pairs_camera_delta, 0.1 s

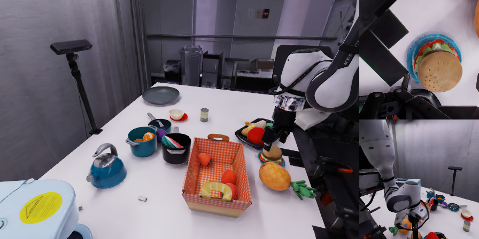R 355 100 712, 0 86 51, -85 27 -45, 88. Camera 525, 0 -86 -51

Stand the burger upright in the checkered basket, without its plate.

position x=-1 y=+22 z=+14 rotation rx=-0.2 ry=+0.2 rz=-0.2 grip=+1
